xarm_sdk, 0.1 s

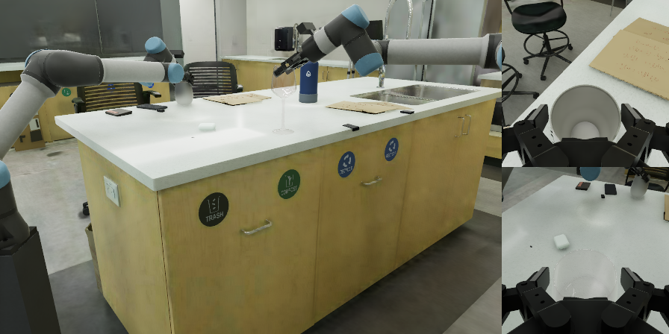R 302 11 201, 39 72 -57, 88 -47 0, 85. L 866 433 98, 72 -25 -64, -33 -95 0, 84. Camera -981 119 325, 94 0 -33, -1 -100 -1
right.set_servo_cartesian([302.2, 10.9, 200.9, 179.7, -55.0, 62.2])
right.set_gripper_position(848)
left.set_servo_cartesian([865.6, 433.0, 97.7, 179.7, -50.1, -18.8])
left.set_gripper_position(842)

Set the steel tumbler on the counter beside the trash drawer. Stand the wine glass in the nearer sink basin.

right.set_servo_cartesian([301.6, 10.7, 200.5, 179.7, -55.0, 62.2])
right.set_gripper_position(832)
left.set_gripper_position(840)
